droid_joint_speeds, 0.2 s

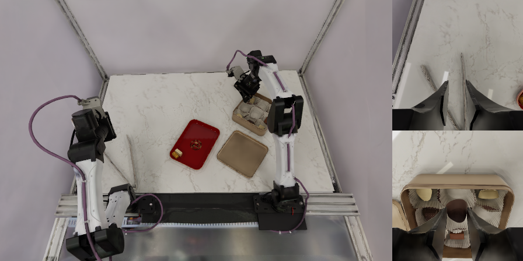R joints 8 136 130 -70 -13 -43, 487 -215 97, 20 27 -94, 80 -59 -1, 29. L joints 15 45 52 -43 -1 0, 237 365 234, 79 21 -58, 26 -97 0, 23. Camera -190 -5 945, 50 4 -86, 0 -100 -4

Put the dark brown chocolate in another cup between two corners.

[-0.01, -0.08, -0.46, 0.51, -0.01, -0.02, 0.79, 0.00, 0.00, 0.00, 0.00, 0.00, 0.00, 0.73]
